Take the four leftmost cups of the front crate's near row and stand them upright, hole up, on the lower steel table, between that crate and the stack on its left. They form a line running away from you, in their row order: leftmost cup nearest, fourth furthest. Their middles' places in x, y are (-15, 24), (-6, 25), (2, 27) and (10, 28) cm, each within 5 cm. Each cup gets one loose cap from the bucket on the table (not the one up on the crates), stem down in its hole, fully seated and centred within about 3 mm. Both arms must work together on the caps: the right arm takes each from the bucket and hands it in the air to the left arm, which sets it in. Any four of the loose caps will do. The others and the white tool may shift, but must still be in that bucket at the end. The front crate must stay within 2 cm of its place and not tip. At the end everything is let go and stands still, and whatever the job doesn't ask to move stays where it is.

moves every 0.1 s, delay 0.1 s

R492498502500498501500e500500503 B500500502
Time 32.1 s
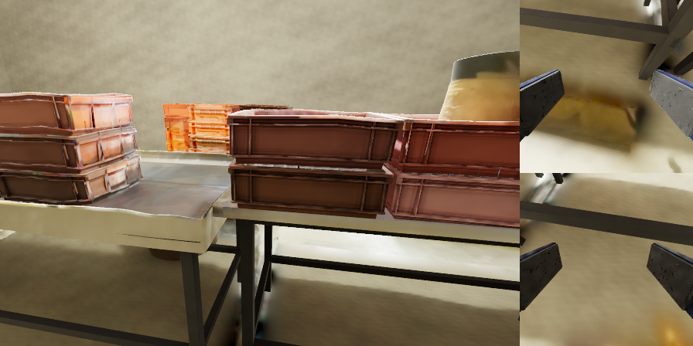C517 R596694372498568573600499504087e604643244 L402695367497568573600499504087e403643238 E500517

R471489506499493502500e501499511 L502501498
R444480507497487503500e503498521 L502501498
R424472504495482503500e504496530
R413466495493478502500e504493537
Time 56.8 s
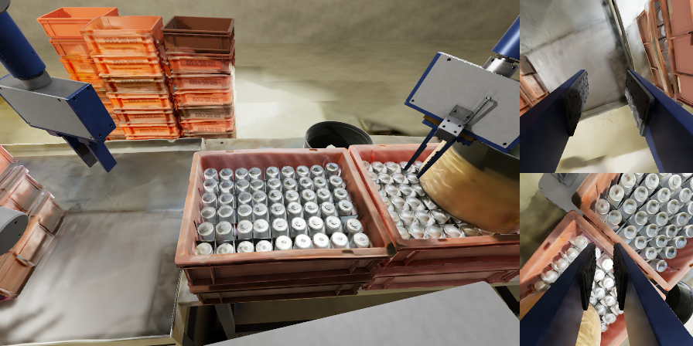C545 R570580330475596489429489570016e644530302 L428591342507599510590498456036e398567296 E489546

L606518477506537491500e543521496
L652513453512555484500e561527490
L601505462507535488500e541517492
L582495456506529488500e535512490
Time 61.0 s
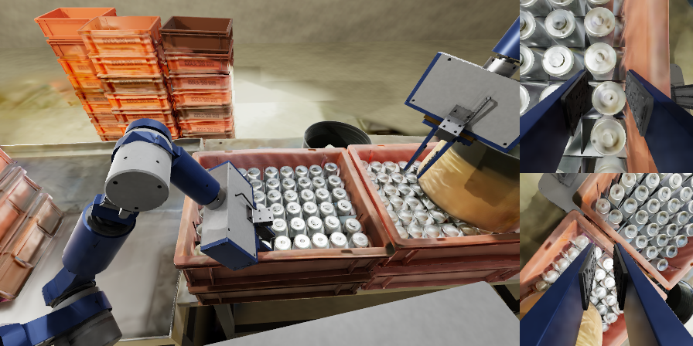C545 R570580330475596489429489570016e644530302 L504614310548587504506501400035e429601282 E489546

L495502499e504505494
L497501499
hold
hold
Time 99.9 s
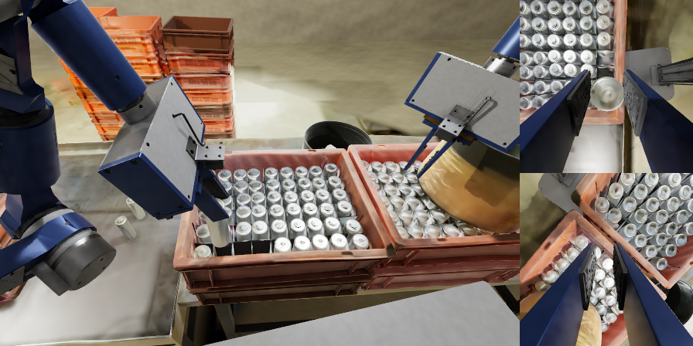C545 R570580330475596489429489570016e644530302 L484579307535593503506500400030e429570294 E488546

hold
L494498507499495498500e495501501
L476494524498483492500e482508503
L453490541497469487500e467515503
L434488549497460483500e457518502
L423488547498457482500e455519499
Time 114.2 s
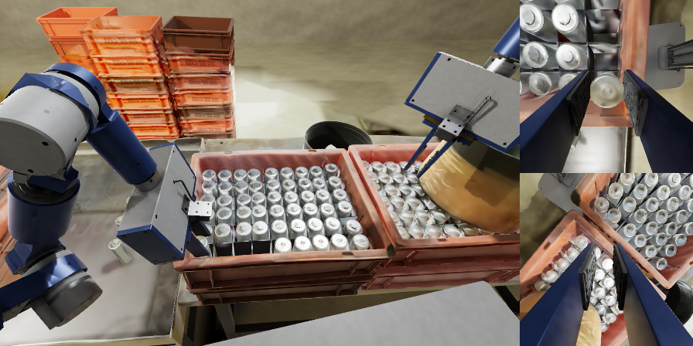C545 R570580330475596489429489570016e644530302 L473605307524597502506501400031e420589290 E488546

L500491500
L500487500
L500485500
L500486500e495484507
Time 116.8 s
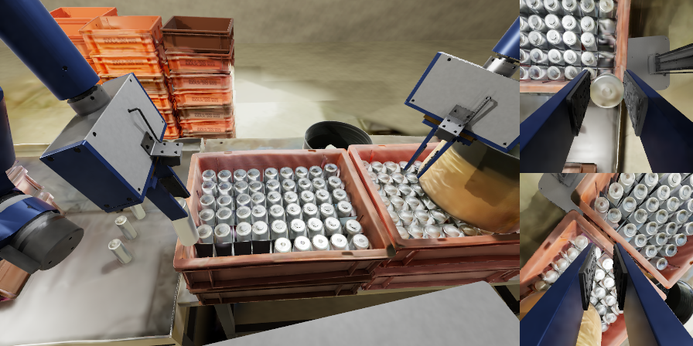C545 R570580330475596489429489570016e644530302 L466579309532595499511495401031e414568297 E488546

L443498510497488485500e446522491
L460498506499492491500e465513492
L484499501500497497500e486504497
L497500500
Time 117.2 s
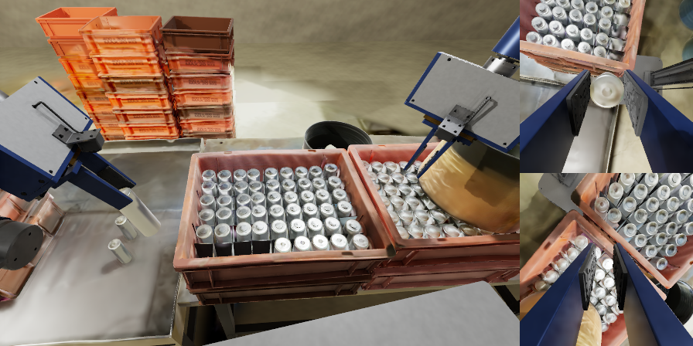C545 R570580330475596489429489570016e644530302 L446578313548588501524488404031e396576294 E488546

hold
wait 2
L499504503499499499500e498504498
L495518510498496498500e490516494
L488537519498493497500e481531486
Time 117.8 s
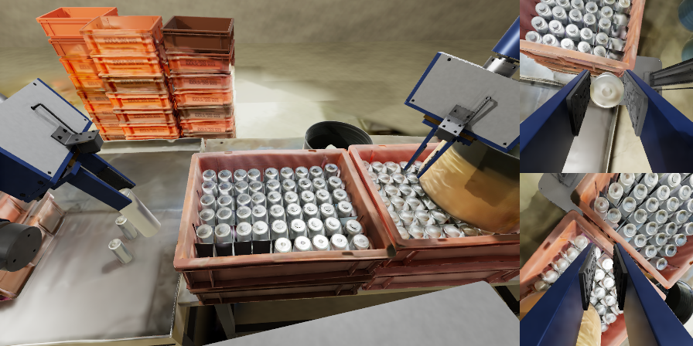C545 R570580330475596489429489570016e644530302 L446579313549587501525487404031e394579293 E488546

L479556525498491498500e473543476
L469572526498489500500e468549467
L457587523498488503500e465552456
L447598514499489507500e465550448
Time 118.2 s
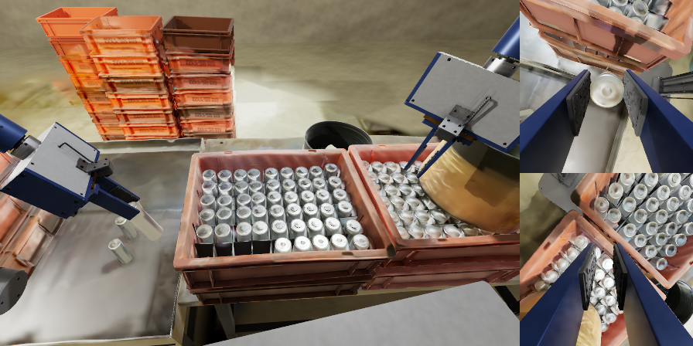C545 R570580330475596489429489570016e644530302 L435605324550586507537485408031e383595282 E488546

L440602502500492511500e466544442
L437598490500496514500e468535440
L439586481500499514500e473525445
L446570477500502514500e478517451
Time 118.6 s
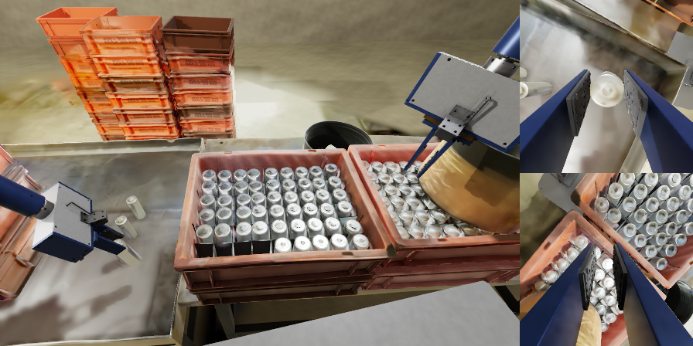C545 R570580330475596489429489570016e644530302 L410646325534593512547494412031e369612260 E488546

L457552478500503512500e483509462
L475529486500502507500e490504477
L491511493e497502491
L498502498
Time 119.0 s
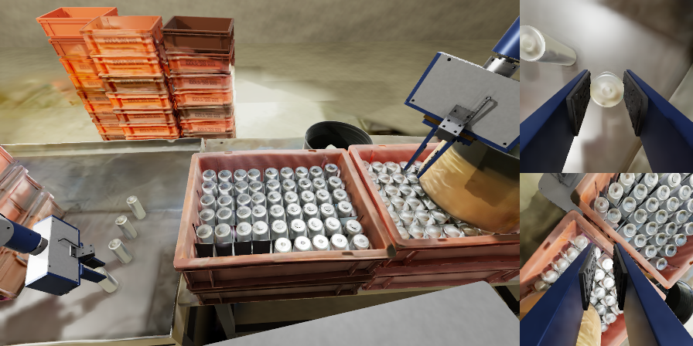C545 R570580330475596489429489570016e644530302 L394664318521597511545501411031e363616246 E488546

hold
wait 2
L500502500
L500504500
L500504500
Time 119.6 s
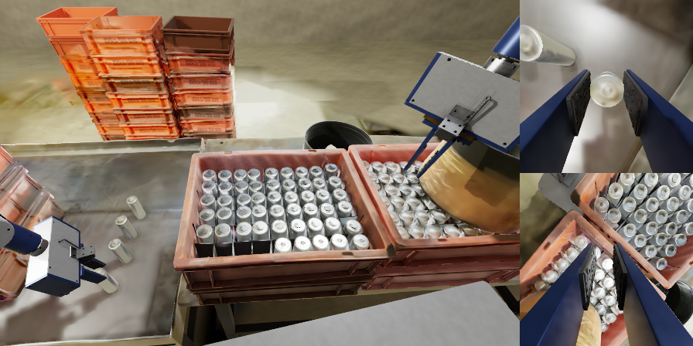C545 R570580330475596489429489570016e644530302 L395665318521597511545501411031e363616245 E488546

L500504500
L500504500
L500505500
L500504500
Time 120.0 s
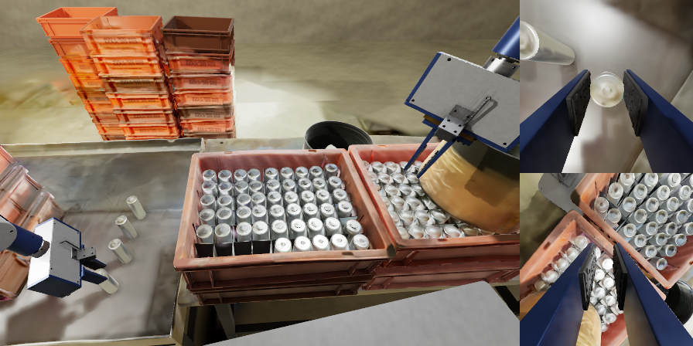C545 R570580330475596489429489570016e644530302 L394666318520597511545501411031e363617245 E488546

hold
hold
hold
hold
L500500500500500500514
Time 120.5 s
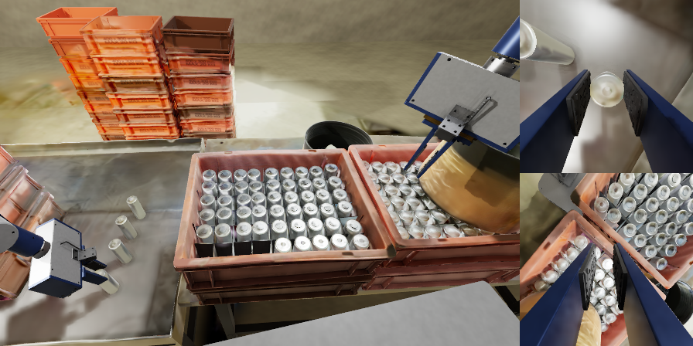C545 R570580330475596489429489570016e644530302 L394667318520597511545501411031e363617245 E488546

L500500500500500500506
hold
hold
hold
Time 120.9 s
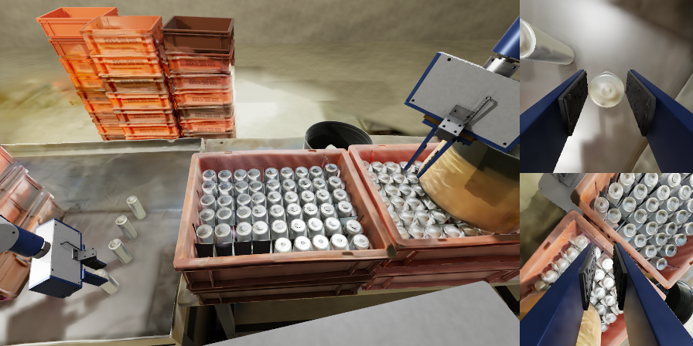C545 R570580330475596489429489570016e644530302 L394667318520597511545501411038e363617245 E488546

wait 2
L499494500
L499488501
L499486501
L499486501
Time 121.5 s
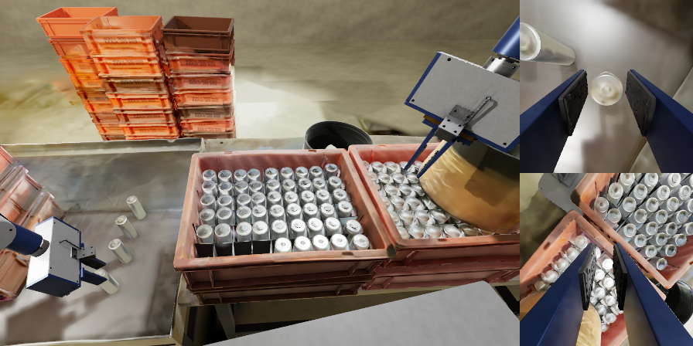C545 R570580330475596489429489570016e644530302 L394665318520597511544501410037e363616246 E488546

L499486500
L499488500
L500494501
hold
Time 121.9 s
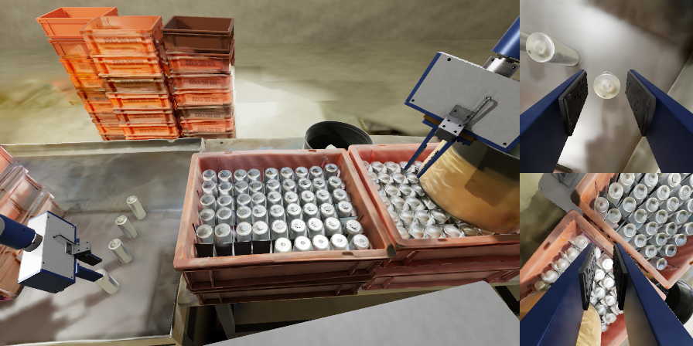C545 R570580330475596489429489570016e644530302 L394660318521597511544501410037e362615247 E488546

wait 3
B501500506
B503500512
B504500516
B505500517
B505501520
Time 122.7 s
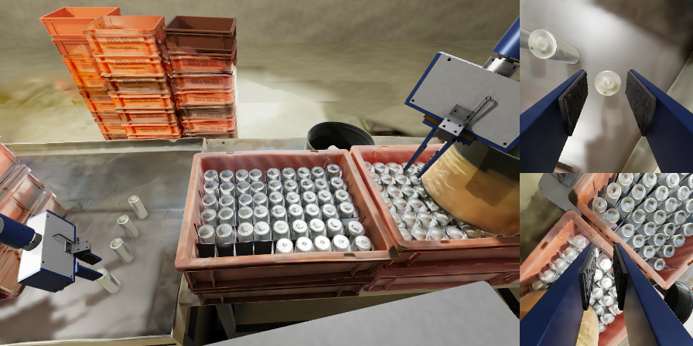C545 R569580330475596489429489570016e644530303 L394659318520597511545501411037e362615247 E488546

B505501520
B505501520
B505501520
B505501520
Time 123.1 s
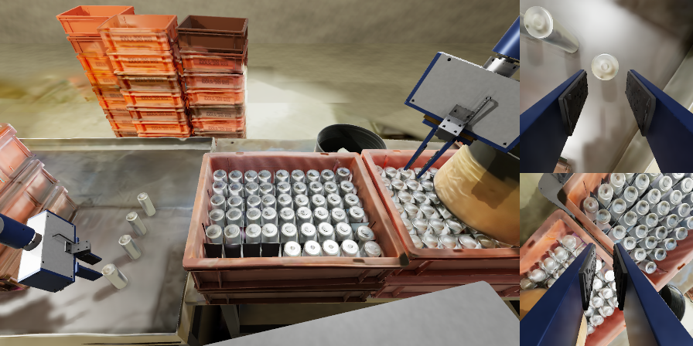C545 R569580330475596489429489570016e644530303 L394659318520597511545501411037e362615247 E488546

B505501520
B505501520
B505502519
B505502520
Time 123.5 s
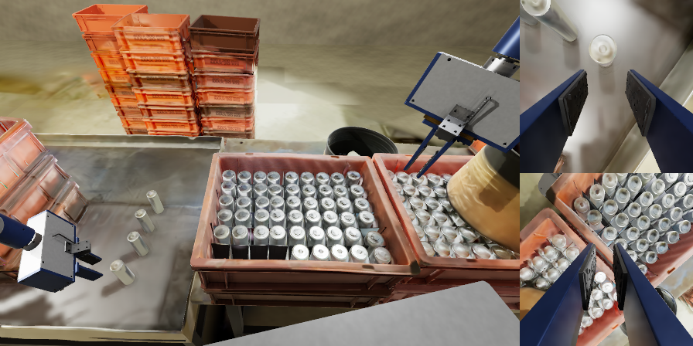C546 R569581329475596489429489570016e644530302 L394660317520597511545501411037e362615246 E488546

B505502520
B505501520
B505501520
B505501519
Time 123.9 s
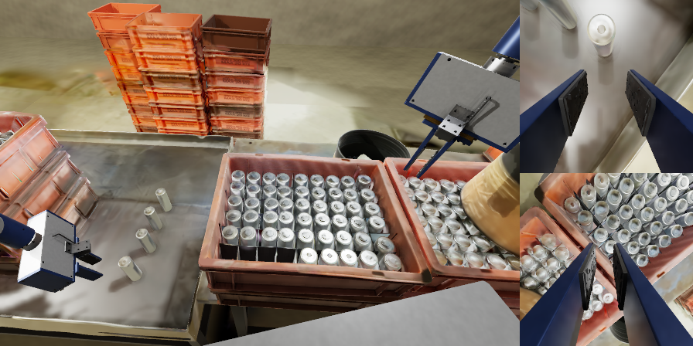C545 R570580331475596489429489569016e645529304 L394658318520597512546501411037e363614247 E488546

B506501520
B506502519
B506502520
B505502520
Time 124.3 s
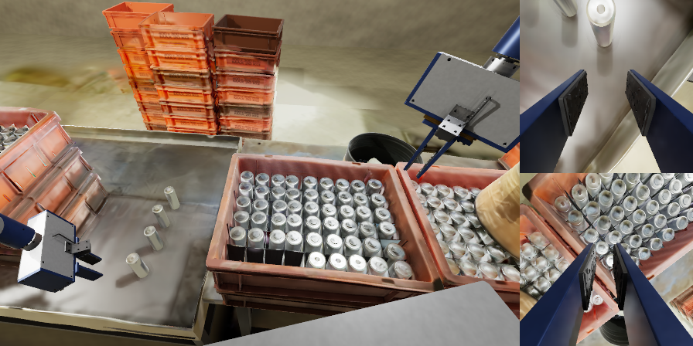C545 R570580331475596489429489569016e645529304 L394658318520597512546501411037e363614247 E488546

B505501520
B505501520
B505501520
B505501520
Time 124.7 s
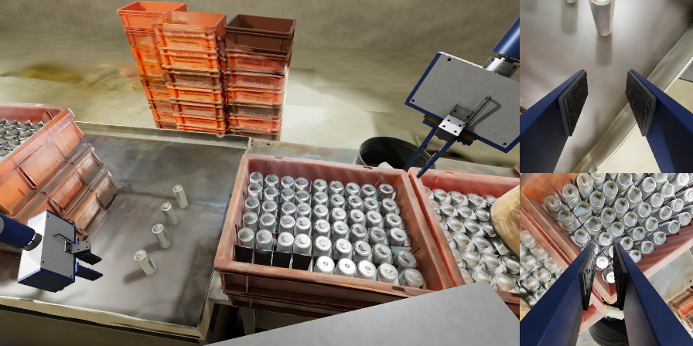C546 R569581329475596489429489570016e644531302 L393660318520597511545501411037e361615247 E488546

B505501520
B505501519
B504501514
B503501508
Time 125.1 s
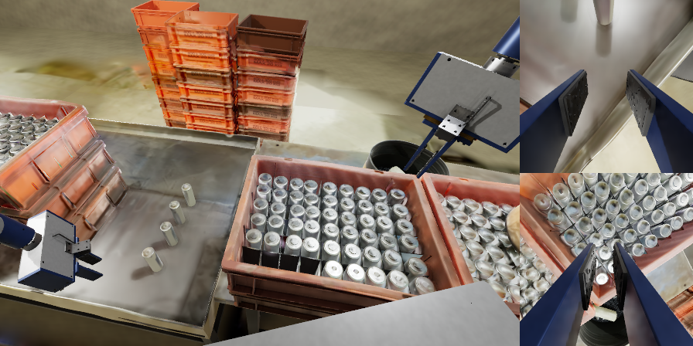C545 R571581336475596489428489569016e646531309 L395660322520597512546501411037e364615251 E488546

hold
hold
hold
hold
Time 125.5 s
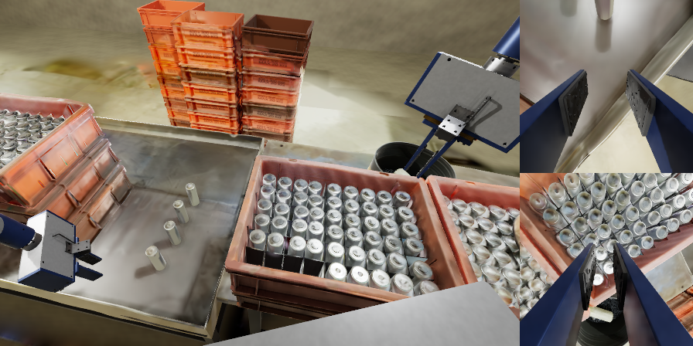C545 R571581336475596489429489569016e646531309 L395660322520597512545501411037e364615252 E488546

hold
R501501503e500500501
R502504511499502500500e497500503
R503508521497505500500e494500506
R507513531496507499500e491501510
